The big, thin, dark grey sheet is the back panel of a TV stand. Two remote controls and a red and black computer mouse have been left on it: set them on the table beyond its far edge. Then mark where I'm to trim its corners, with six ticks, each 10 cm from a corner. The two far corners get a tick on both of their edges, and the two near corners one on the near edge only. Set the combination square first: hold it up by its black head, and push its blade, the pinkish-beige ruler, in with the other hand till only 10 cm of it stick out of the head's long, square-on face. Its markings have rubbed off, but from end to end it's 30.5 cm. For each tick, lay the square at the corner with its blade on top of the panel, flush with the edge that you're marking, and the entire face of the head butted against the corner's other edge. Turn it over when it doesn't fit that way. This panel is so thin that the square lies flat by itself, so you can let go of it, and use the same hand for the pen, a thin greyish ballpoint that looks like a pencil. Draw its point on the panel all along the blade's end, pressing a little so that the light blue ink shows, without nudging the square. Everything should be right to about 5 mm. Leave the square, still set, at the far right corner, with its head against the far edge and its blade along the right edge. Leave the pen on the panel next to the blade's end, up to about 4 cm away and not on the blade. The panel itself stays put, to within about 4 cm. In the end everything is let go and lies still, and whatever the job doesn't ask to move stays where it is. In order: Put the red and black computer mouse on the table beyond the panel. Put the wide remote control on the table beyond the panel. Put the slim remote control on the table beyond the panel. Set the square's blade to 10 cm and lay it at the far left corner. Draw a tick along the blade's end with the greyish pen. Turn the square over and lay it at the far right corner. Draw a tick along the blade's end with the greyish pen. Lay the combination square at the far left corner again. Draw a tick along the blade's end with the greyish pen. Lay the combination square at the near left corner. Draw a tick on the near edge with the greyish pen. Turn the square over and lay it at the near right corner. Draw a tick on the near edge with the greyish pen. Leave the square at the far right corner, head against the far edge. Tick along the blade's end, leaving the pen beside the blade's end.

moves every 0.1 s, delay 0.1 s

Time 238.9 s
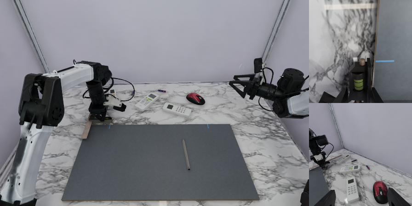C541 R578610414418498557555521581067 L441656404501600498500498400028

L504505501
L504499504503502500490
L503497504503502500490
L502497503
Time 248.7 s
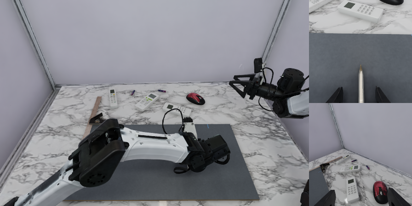C541 R578610414418498557555521581067 L528654367496557582600501504041

L504504499500503498500
L503504499
L505502500
L504503500
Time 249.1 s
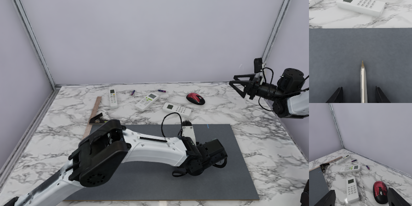C541 R578610414418498557555521581067 L528657367497557582600501503041

L504503499
L502505499
L502506498
L501506498
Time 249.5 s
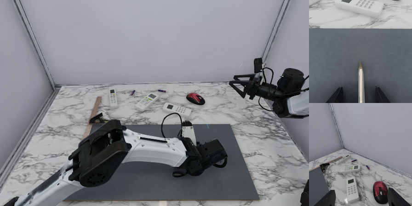C541 R578610414418498557555521581067 L529657367498556583600499503041

L501506498
L501505498
L501505498
L501505498
L501505498
L501505498
